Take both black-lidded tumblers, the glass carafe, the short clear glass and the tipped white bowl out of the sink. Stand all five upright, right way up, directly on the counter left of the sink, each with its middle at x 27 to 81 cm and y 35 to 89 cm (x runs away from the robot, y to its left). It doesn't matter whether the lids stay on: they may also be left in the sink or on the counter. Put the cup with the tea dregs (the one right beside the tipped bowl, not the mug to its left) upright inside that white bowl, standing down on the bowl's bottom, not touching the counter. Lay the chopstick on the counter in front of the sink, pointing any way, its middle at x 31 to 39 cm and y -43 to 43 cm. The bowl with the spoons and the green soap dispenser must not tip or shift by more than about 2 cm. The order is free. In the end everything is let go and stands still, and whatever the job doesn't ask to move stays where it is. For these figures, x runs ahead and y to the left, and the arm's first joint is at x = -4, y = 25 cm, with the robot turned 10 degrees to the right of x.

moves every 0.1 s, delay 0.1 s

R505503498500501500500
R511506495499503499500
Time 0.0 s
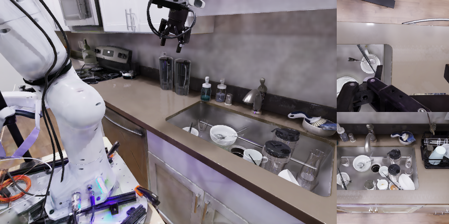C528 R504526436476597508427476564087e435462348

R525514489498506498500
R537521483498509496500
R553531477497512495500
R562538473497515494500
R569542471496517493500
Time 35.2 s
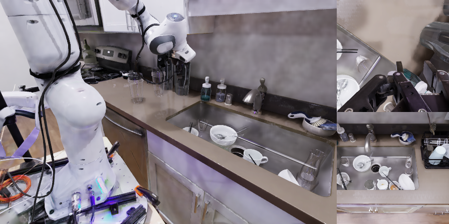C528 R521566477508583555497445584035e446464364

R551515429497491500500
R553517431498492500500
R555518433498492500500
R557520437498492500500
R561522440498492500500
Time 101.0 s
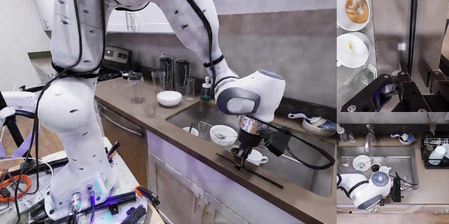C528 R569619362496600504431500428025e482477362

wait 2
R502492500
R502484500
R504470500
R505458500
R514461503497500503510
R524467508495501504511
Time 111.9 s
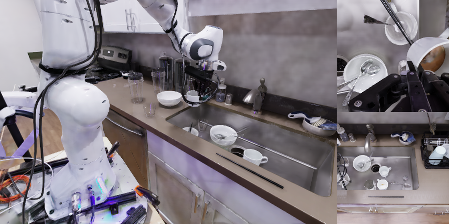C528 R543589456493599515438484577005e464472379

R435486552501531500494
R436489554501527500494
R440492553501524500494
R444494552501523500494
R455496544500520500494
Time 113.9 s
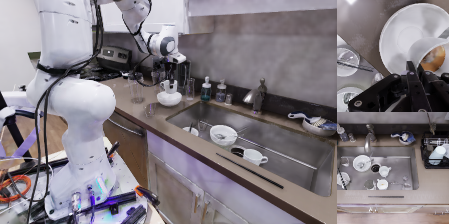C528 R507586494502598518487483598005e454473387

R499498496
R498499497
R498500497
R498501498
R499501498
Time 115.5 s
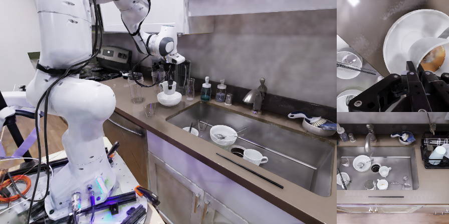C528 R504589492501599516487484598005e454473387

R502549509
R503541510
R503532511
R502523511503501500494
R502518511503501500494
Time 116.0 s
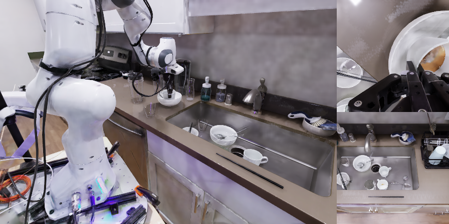C528 R504602492503599515486486598005e455476393

R502513510503501501494
R502510510503501501494
R502508510503501501494
R502507510503501501494
R502507510503501501494
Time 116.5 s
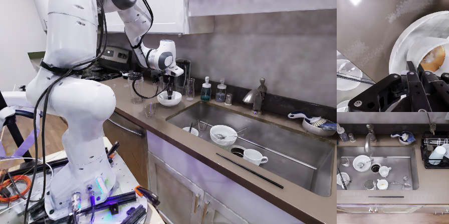C528 R504605492503599514487486598005e456477394

R502507510503501500494
R503506509
R503505506
R503502504
R502501503
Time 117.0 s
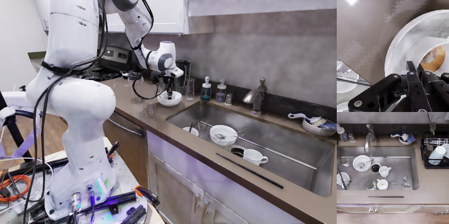C528 R504606494503599517488484598005e456478396

R501501502
hold
hold
hold
hold
R500501499500500501518
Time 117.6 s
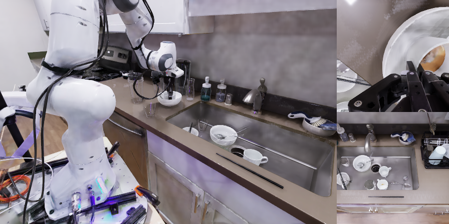C528 R505606494503598517488483598005e457479396

R500501499500500501518
R499501499500500500518
R499501498499500500508
R499501498
R500501497
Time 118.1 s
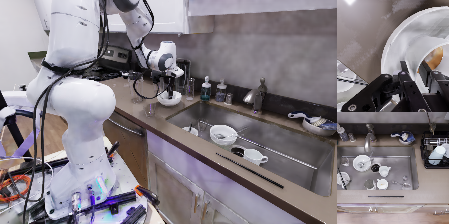C528 R505606495502598518488483598023e456478395

R500501498
R500500498
R500500498
R500500498
R500500498
R500494497
R499488496
R499473493
R498459490
R496441481497500501500
R494430473494501501500
R491428465490501502540
R489431462488502502540
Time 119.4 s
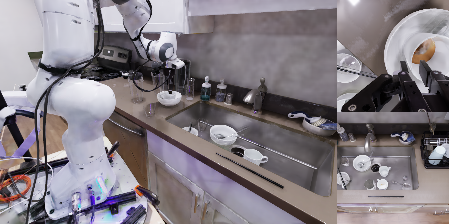C528 R505592491502599514486486598025e454474389

R489442465489502502540
R490453470490502501540
R493468477492502501540
R495478482494501500531
R497487488496501500522
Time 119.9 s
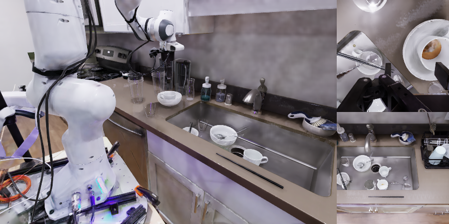C528 R502573481499600503487497599070e450468378

R498493492497501500512
R498495494
R498495495
R498495496
R499495496
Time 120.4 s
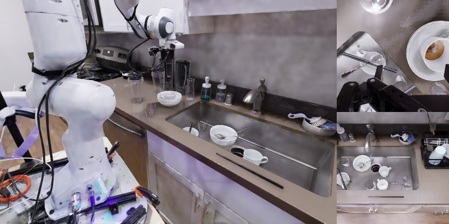C528 R501571480499600501487499599087e450468377

R499495497
R499496498
R499498499
hold
hold
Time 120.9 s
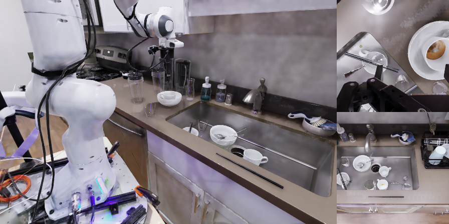C528 R501570479499600500488500599087e450467376

hold
hold
hold
hold
hold
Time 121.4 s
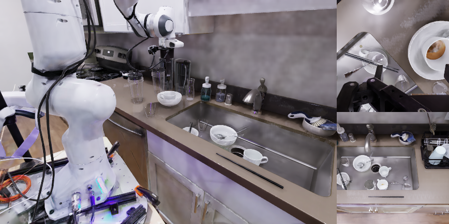C528 R501570479499600500488500599087e450467376

hold
hold
hold
hold
hold
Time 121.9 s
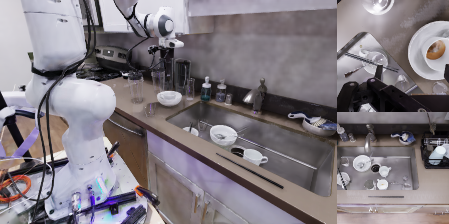C528 R501570479499600500488500599087e450467376

hold
hold
hold
hold
hold
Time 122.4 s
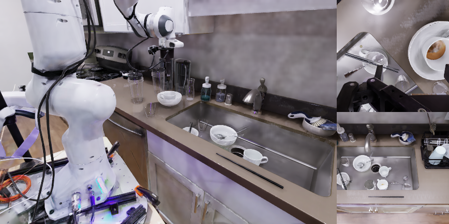C528 R501570479499600500488500599087e450467376

done
